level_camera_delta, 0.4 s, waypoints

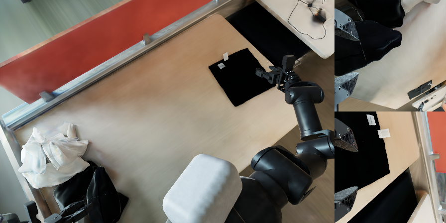R 553 1011 648, -14 61 78, 98 0 17, 71. L -347 969 -62, 61 60 52, 75 -65 -12, 64. Camera 1130, 0 94 35, 100 0 0

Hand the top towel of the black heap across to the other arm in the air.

R500500500500500500501 L522496509502519516492
